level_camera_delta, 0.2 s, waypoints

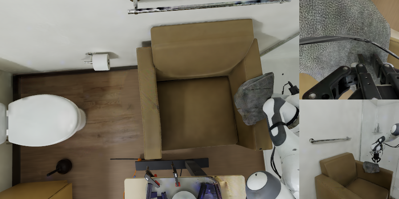R 683 1109 62, 3 100 -6, 39 -7 -92, 19. Camera 1105, 1 99 11, 100 -1 0

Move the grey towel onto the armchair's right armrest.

R499501497499500501509
